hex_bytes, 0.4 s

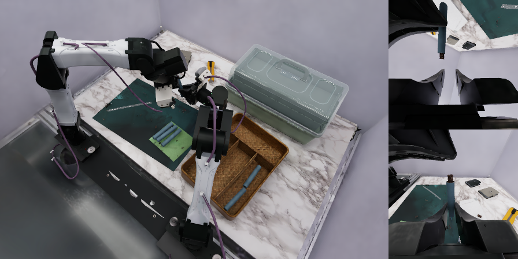R -49 693 619, -80 -12 58, 59 -2 81, 17. L -98 600 632, 17 78 60, -97 25 -4, 28. Camera 831, 0 85 52, 100 0 0

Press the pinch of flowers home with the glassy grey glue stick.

800800800800800800E3C8199CE8CA7DA96A4C7A9D
